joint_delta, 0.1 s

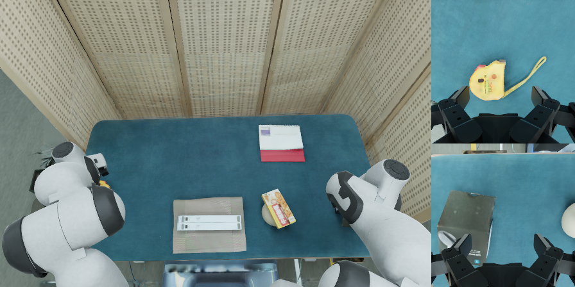R joints -25 -11 -9 -151 -3 140 102, 345 -487 183, 0 0 -100, -1 100 0, 85. L joints 3 19 26 -132 -10 149 51, 460 522 94, -1 5 -100, -86 -51 -2, 85. Camera 50 -13 1170, 50 2 -87, 0 -100 -2

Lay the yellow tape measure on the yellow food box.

R500500500500500500500501 L534522476532451476545499
